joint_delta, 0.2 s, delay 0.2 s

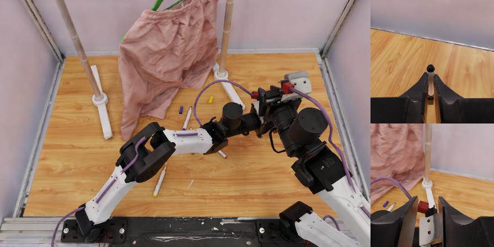R joints 31 43 49 -4 19 -4, 286 -201 361, 98 21 2, 21 -98 5, 30. L joints -57 137 94 44 17 -1, 320 -287 153, 28 -96 2, -96 -28 1, 8. Camera -171 -9 979, 50 3 -86, 0 -100 -3

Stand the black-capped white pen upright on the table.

R625581458599623475499 L440582578504347499492
